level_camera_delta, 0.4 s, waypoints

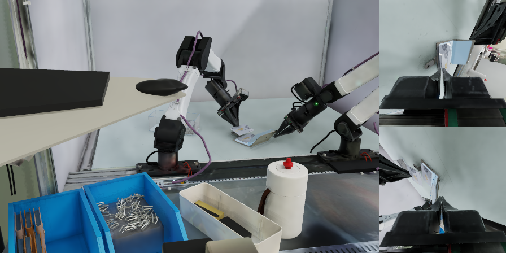R 322 491 1250, -59 72 37, 61 69 -39, 0. L 184 482 1344, 64 68 -35, 45 -70 -55, 3. Camera 534, 0 35 94, 100 0 0

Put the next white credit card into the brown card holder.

R500500500500500500500 L516512489497499496497
